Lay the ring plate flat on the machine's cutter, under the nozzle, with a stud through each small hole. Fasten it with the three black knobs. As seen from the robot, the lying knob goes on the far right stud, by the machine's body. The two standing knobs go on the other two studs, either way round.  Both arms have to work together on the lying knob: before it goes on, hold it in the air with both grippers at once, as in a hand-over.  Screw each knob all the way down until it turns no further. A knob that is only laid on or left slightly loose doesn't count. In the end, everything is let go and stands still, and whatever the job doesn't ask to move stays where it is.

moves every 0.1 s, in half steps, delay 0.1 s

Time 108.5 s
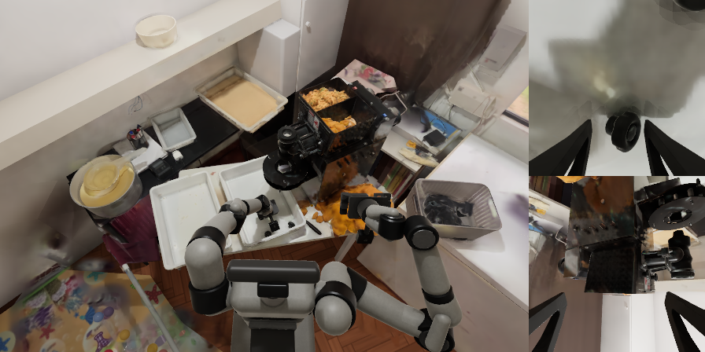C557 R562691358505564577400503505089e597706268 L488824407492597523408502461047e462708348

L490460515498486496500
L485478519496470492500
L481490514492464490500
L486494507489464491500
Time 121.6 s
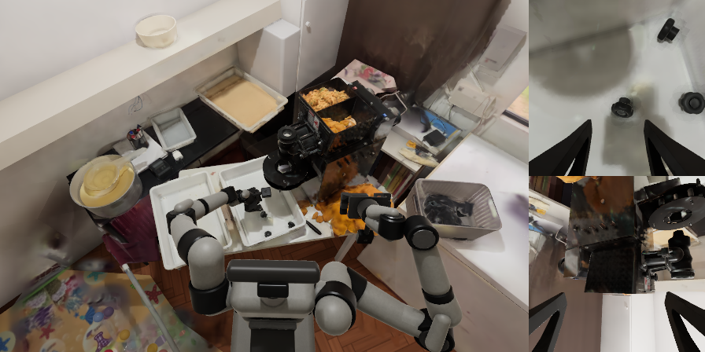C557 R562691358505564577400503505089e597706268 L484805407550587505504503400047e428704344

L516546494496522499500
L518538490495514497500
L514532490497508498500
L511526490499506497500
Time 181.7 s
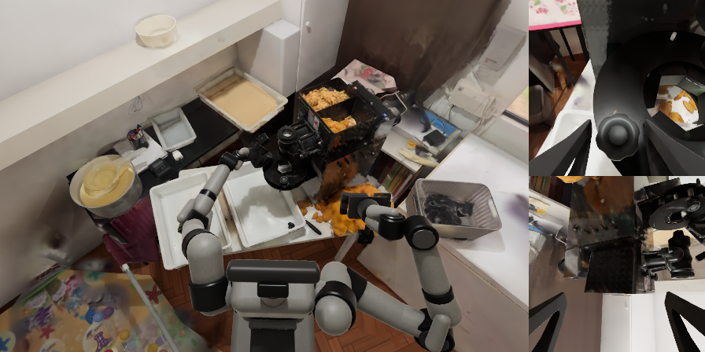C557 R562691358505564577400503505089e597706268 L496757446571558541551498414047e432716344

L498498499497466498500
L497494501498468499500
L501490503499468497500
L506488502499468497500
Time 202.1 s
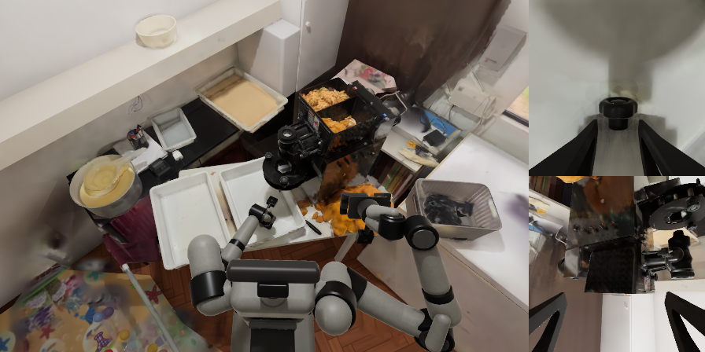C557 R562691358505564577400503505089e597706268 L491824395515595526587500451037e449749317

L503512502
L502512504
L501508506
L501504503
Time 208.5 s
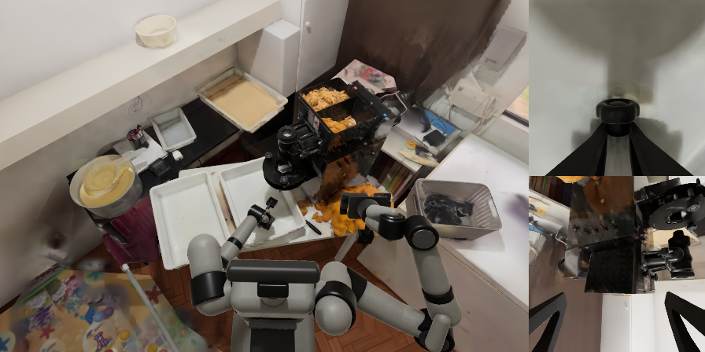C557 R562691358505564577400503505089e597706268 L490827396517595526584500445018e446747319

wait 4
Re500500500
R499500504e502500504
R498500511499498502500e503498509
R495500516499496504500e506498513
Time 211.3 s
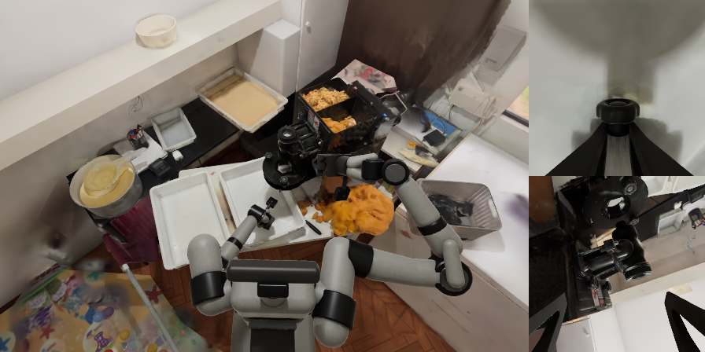C557 R539694392464569562407473477089e604682298 L490827396517595526584500445018e446747319

R471494512500490500500e495446508
R473492508502490501500e494446506
R476492503502492501500e493446500
R479494498502492501500e492446495
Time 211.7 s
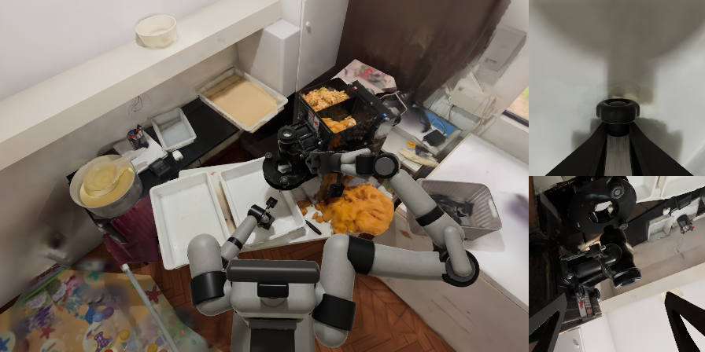C557 R534695394459570558409470471089e603672299 L490827396517595526584500445018e446747319

R483498493501492498500e489448491
R487498491501492498500e489450488
R486494488503492499500e487452484
R488490485504494501500e487456480
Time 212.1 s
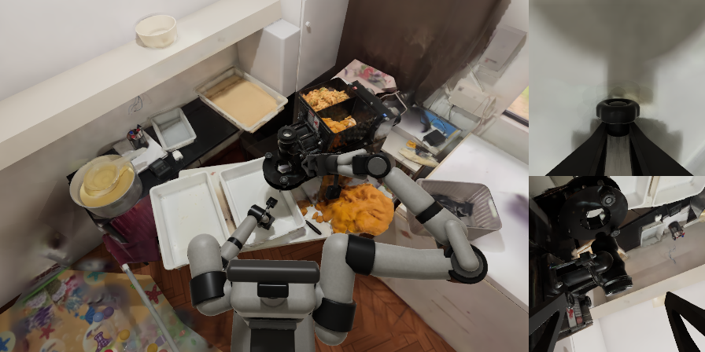C557 R531697392455571554411469467089e601663297 L490827396517595526584500445018e446747319

R490492482503494502500e488458475
R494500477502494501500e487462472
R497502476502494501500e485466471
R495494475505494503500e485468468
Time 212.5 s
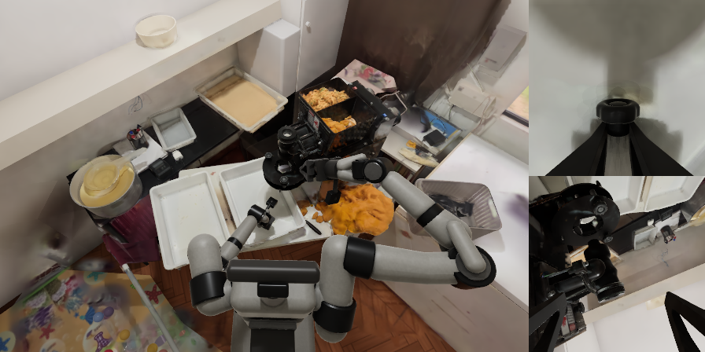C557 R529698387451570552413467464089e599655293 L490827396517595526584500445018e446747319

R497498472503494502500e484470466
R496500469503494502500e484476466
R496498469503494502500e485480464
R496500469502494504500e487484465
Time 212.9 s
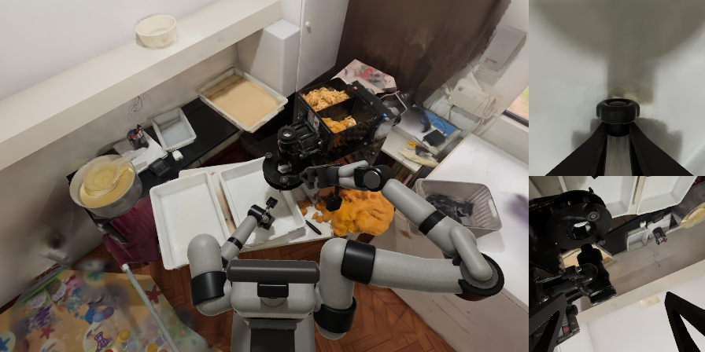C557 R529700381448569550415464461089e597650286 L490827396517595526584500445018e446747319

R495494471505494503500e487486465
R495496471505494503500e487488465
R493494471505494503500e488492468
R493496474504496505500e489494469
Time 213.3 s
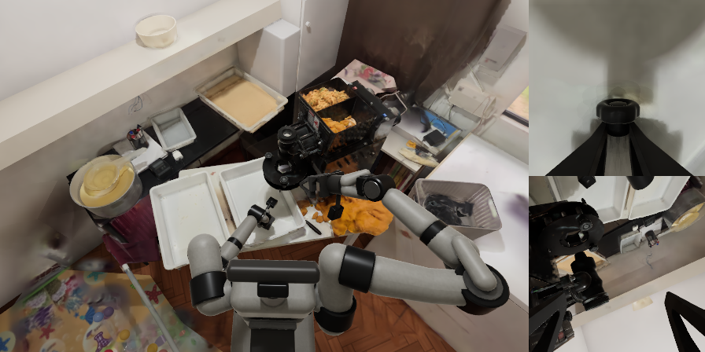C557 R528701374443567549418462457089e594648280 L490827396517595526584500445018e446747319

R495494478505496503500e490494472
R497494479505496503500e492496476
R498496482e493498478
R497498483503496502500e495498482
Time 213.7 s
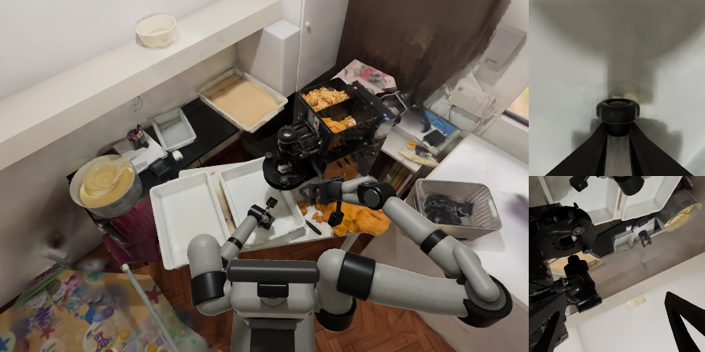C557 R527702369441565548420460456089e593647276 L490827396517595526584500445018e446747319

R496494488e494500487
R497498491e498500489
R498496496502498501500e499500494
R500496500e499500497
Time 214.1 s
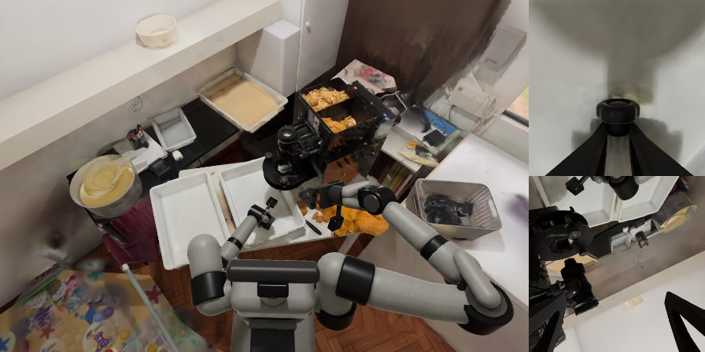C557 R526702367439564548421460454089e592647274 L490827396517595526584500445018e446747319

hold
hold
hold
hold
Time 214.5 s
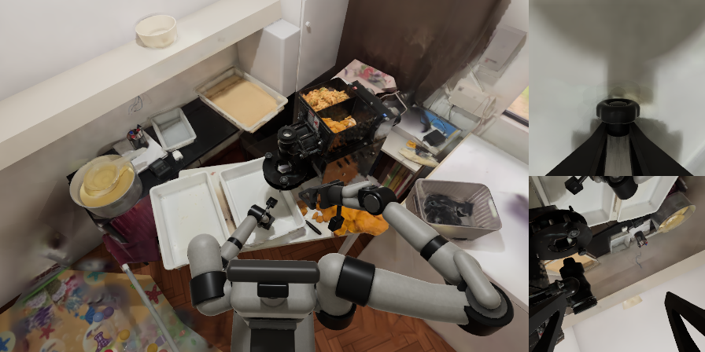C557 R527701367439563548421460453089e592647273 L490827396517595526584500445018e446747319

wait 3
R497530501509500504460 L504480498504504498490
R493558503520498506460 L509460494507510493490
R490572493516496508473 L510454492507510493490
R492568497516496508493 L505462484506510494490
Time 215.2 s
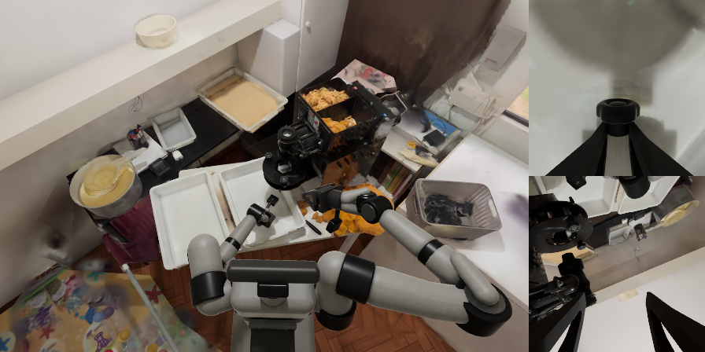C557 R526710369437555554423463447046e593649275 L491819398521593531581501441018e442747317

R494572498519498508500 L509462479506512494490
R492572497517498507500 L509462482505510492490
R492572497517498507500 L507468486503512488490
R493574500519498508500 L507474486504516483490
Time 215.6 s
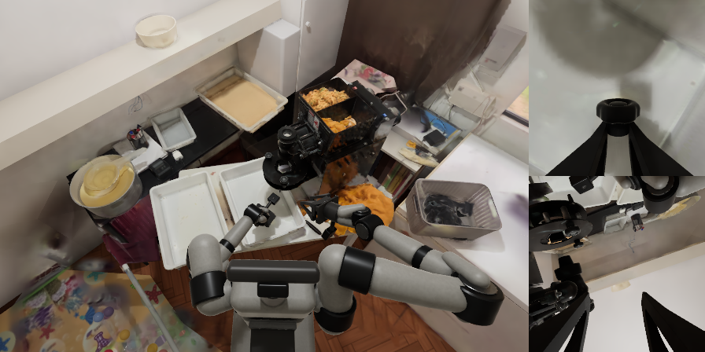C557 R525722369433543561426469440047e595655281 L493810395529590533576499435018e435746315

R494574498516498508500 L505478489505516482490
R494574501517498507500 L504474491505516482490
R492574502522498507500e503554569 L507472490506518480490
R491574499517498507500e499556571 L504474493505516482490
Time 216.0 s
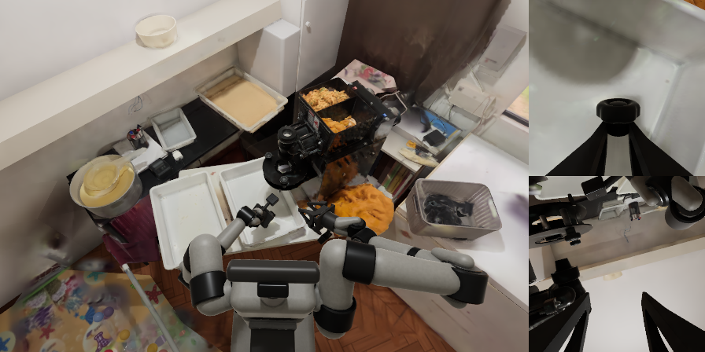C557 R524738368430529566428473436047e598666292 L496805393545583532567493426018e427743312

R481562514523494505500 L504472493506518480490
R473542530531496511500 L508464496508522477490
R480558506513498506500 L504472498507516483490
R476550508504500505500 L503472495505516482490
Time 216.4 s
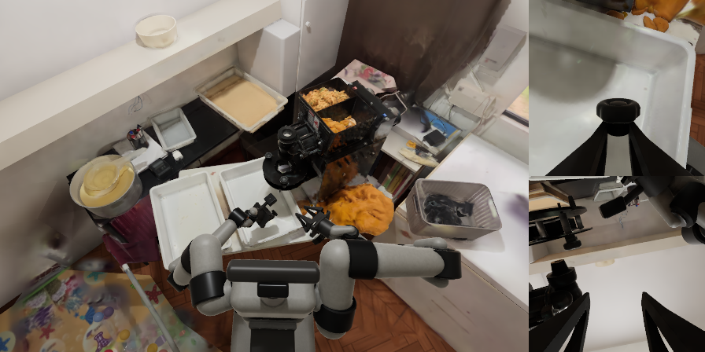C557 R521750370427518566432481429047e597679304 L497800392560575529555488418018e420740311

R467534529510500507500e478552555 L510460492508522474490
R459536540513500506500e469558566 L508454491510524471490
R451536535510498507500 L507460490509524472490
R470514528507502507500 L510462485507524471490
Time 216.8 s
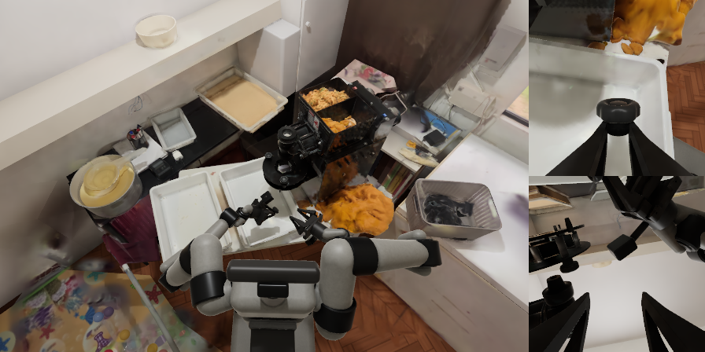C557 R515756377426509566433485427047e593688313 L500790391577559522538485409018e416737310

R489506510 L510464485504524472490
R502506497e489490517 L506468487506524473490
R503504499e486486522 L509464487507524471490
R501498510 L510460488507524471490
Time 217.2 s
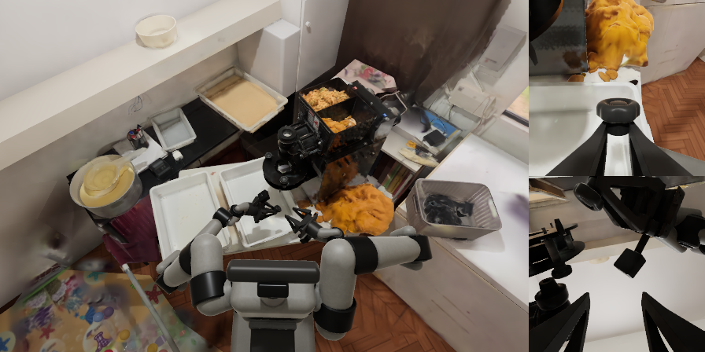C557 R513759375425509566434484427047e591691317 L502782389591541510517485403018e414737309

R498488518 L509462489507524471490
L513458492508524469490
R503504499e485486519 L512456493508524469490
R503504499e483484522 L512458493508522474490
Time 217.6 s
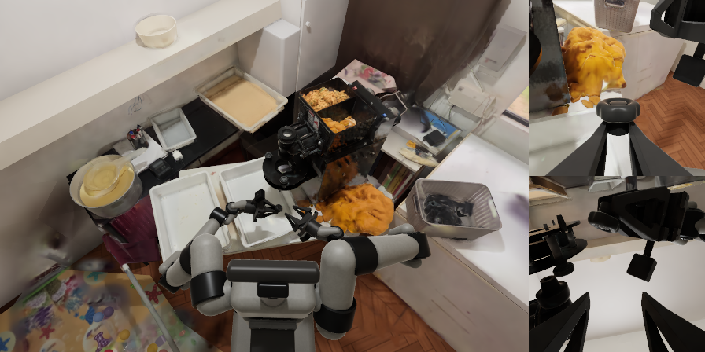C557 R513758377426508567433483428047e590690318 L504775386597522494496489401018e417738310

R502496508 L508462498508518477490
R502492508 L507466500506516480490
R502502497 L503480502503508488490
R502504497e487488516 L503482502504506491490
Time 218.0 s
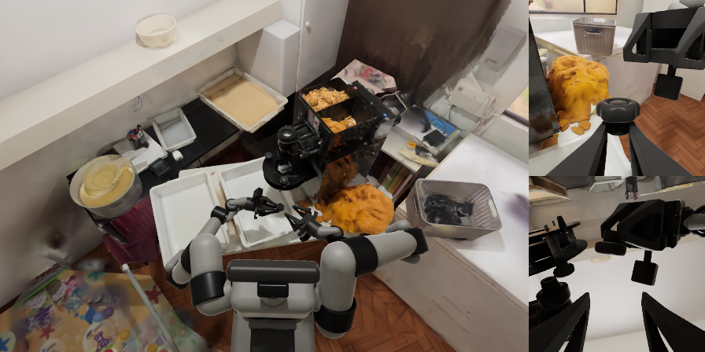C557 R513757378426507567433484428047e588689320 L506769385598510484485494401018e421740313

Re486488517 L502482501504508491490
R498498503 L504482501502508489490
R499496502 L503480502504506491490
L502482501504506491490
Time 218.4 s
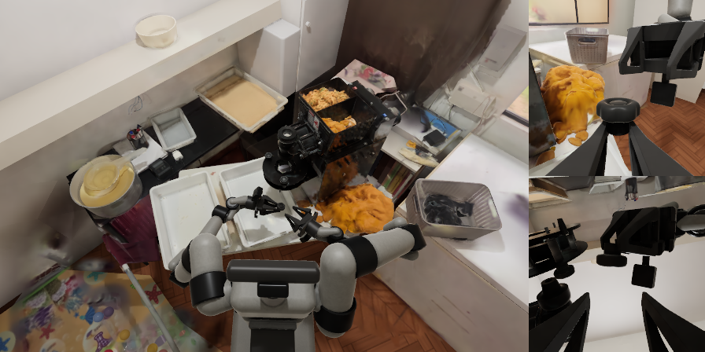C557 R513757378426508567433484428047e587688322 L506766384598505479479497402018e423741314

L501484503503506492490
L502486501501504491490
L501488503502502494490
L501494503e495490511
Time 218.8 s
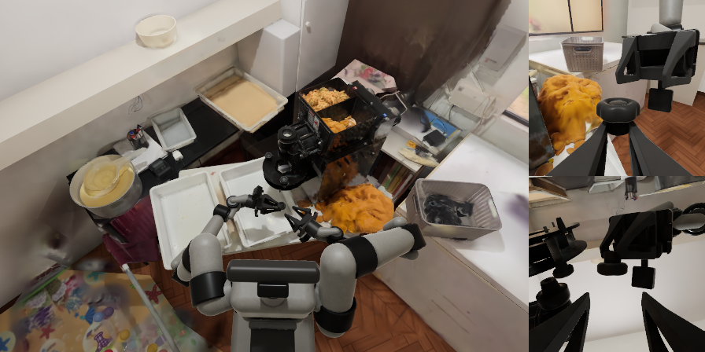C557 R513757377426507567433484428047e587688322 L507764384597500476476499403018e424741315

L498496503e493490510
L498496503
L498498503
L498498503
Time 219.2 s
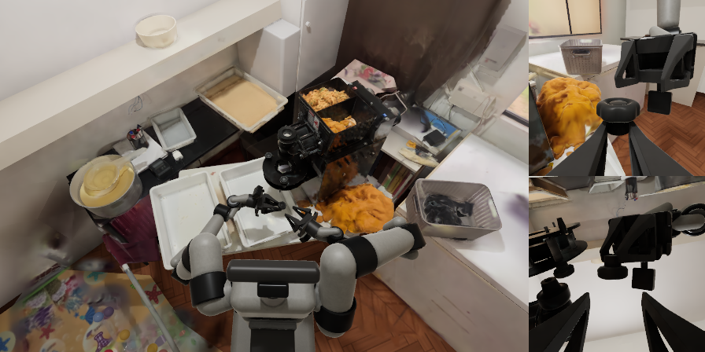C557 R513757377426507567433484428047e586688323 L507764384597500475475499403018e424740316

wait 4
R490504512
R483506522
R479506522
R480506516
R485510512
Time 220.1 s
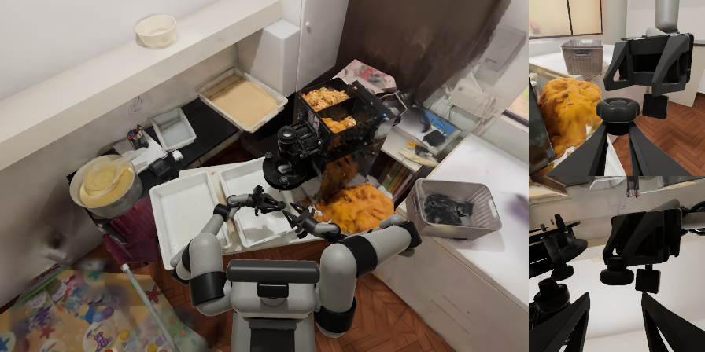C557 R510757382426506567433485428047e585689325 L507764384597500475475499403018e424740316

R486508510
R488506507e487500513
R488506507e486500515
R487504506
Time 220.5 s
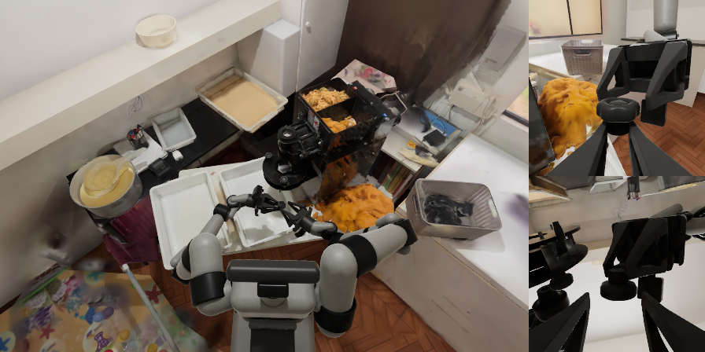C557 R508760383426508567432484428047e583690327 L507764384597500475475499403018e424740316

R487496513
R492498509
R497500505
hold
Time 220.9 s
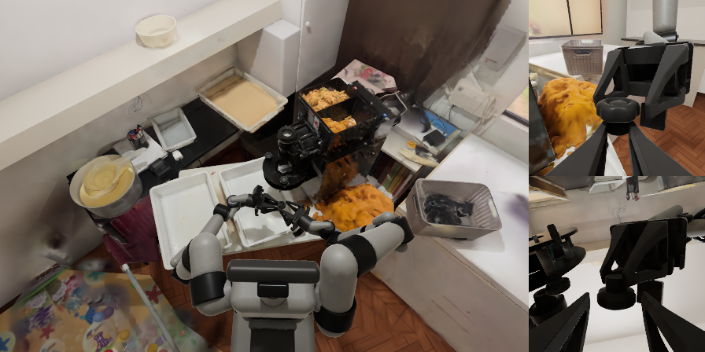C557 R507759384426507567433484428047e582690328 L507764384597500475475499403018e424740316

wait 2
R495500504
R492502504
R493502503500500500494
R497504501498500499494
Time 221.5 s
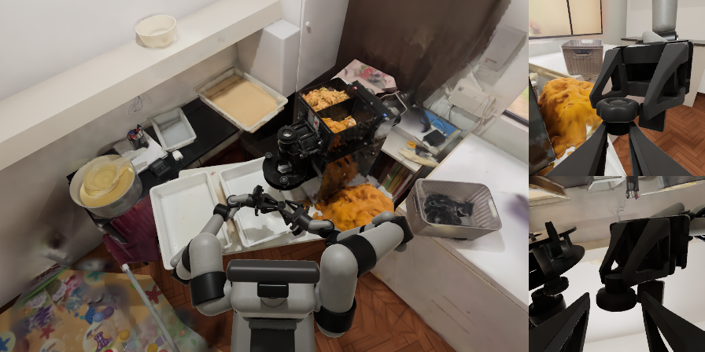C557 R506758385426506567433484428045e581691328 L507764385597500475475499403018e424740316

R500504500498500499488
R500502500500500500488
R498502499500500500488
R500500500500500500488
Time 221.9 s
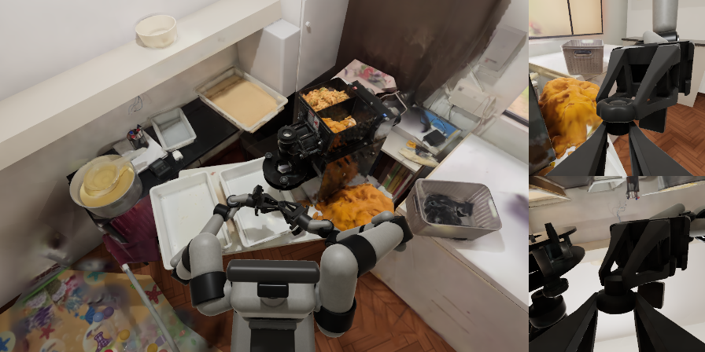C557 R505759386426507567433484428031e581691328 L507764385597500476476499403018e424740316

R500500500500500500494
R500500500500500500488
R500500500500500500494
R500500500500500500494
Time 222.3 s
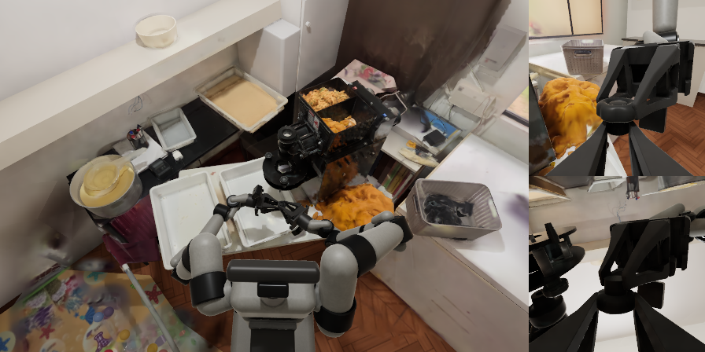C557 R505759386426507567433484428030e581691328 L507764385597500476476499403018e424740316

R500500500500500500494
R500500500500500500504
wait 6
L500500500500500500514
L500500500500500500507
